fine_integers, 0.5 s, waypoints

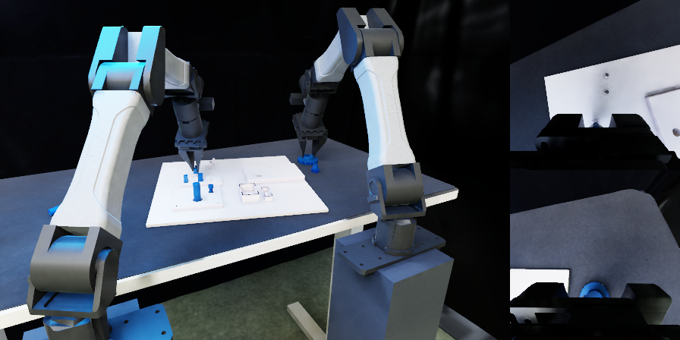R 460 -377 27, 49 -13 -86, -27 -96 -1, 29. L 471 -25 38, 42 -24 -88, -50 -86 0, 10. Camera -364 195 344, 85 -40 -35, -43 -90 -1
45957,-37686,2743,29452,-4134,7949,2925,47097,-2535,3811,28208,-7634,7284,1007

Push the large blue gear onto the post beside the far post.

45802,-37638,6649,29470,-4076,7851,0,47097,-2535,3811,28208,-7633,7285,0
